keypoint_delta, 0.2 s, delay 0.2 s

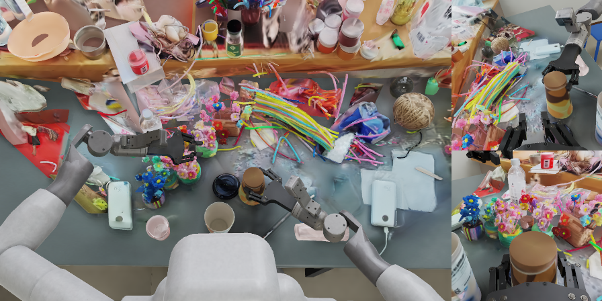R 82 1161 358, -80 18 58, 59 1 81, 65. L -74 1056 415, 95 30 7, 2 17 -98, 22. Camera 1315, 0 93 36, 100 0 0

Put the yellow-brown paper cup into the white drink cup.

R501476501502499505497498498 L500500500500499504500501496
